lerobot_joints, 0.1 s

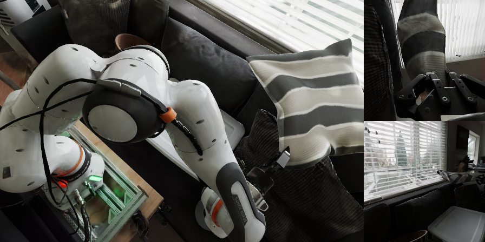R joints -34 49 -32 -115 141 78 -55, 493 -519 507, 98 -10 19, -20 -5 98, 22. Camera 110 -396 1119, 34 30 -89, 66 -75 0
{"j1.pos": -34.0, "j2.pos": 48.8, "j3.pos": -31.5, "j4.pos": -114.8, "j5.pos": 141.1, "j6.pos": 77.7, "j7.pos": -54.7, "grip.pos": 25}

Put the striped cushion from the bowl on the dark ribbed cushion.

{"j1.pos": -38.7, "j2.pos": 58.4, "j3.pos": -27.0, "j4.pos": -107.2, "j5.pos": 143.8, "j6.pos": 70.6, "j7.pos": -55.1, "grip.pos": 0}
